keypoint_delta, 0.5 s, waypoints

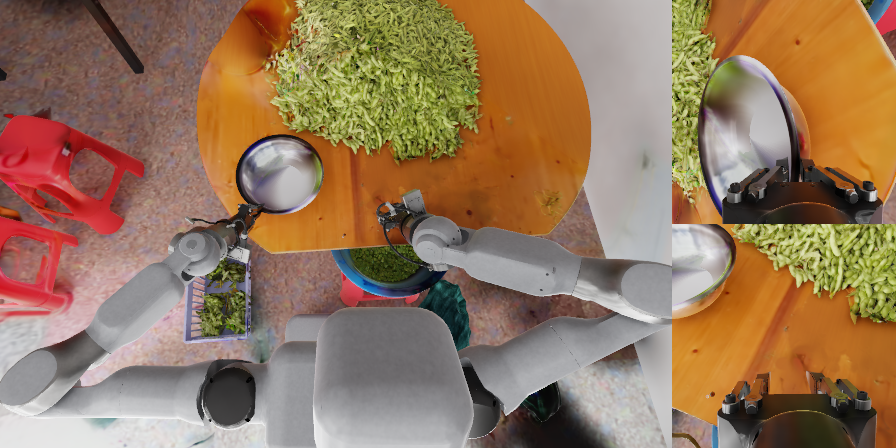R 120 1006 370, -25 81 53, 90 0 43, 40. L -226 1046 393, 31 71 63, -28 70 -65, 11. Camera 1117, -1 95 31, 100 1 0

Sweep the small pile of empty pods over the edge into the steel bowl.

R500500500504500502496500498 L500499501492520483507479520
